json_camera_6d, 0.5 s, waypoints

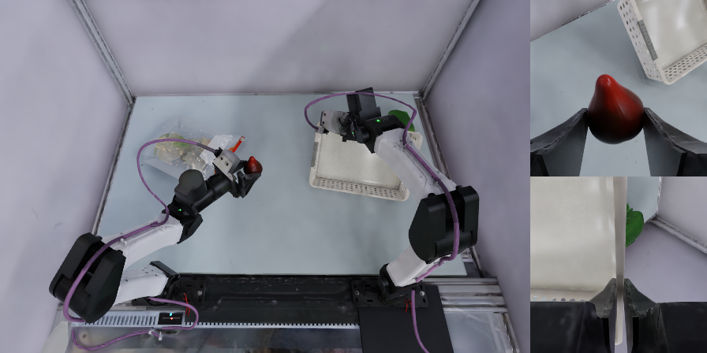R 306 -142 938, 18 -21 96, 11 -97 -24, 6. L -40 -21 899, 74 -57 36, 67 63 -39, 49. Camera 958, -3 -50 -86
{"right": {"position": [0.306, -0.142, 0.938], "rotation": [-0.977, -0.150, 0.154, 0.111, -0.965, -0.236], "gripper": 0.006}, "left": {"position": [-0.040, -0.021, 0.899], "rotation": [0.006, -0.528, -0.849, 0.672, 0.631, -0.387], "gripper": 0.049}}

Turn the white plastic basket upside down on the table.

{"right": {"position": [0.236, -0.259, 0.952], "rotation": [-0.996, -0.051, 0.071, -0.024, -0.628, -0.778], "gripper": 0.000}, "left": {"position": [-0.040, -0.021, 0.899], "rotation": [0.016, -0.531, -0.847, 0.672, 0.633, -0.384], "gripper": 0.043}}
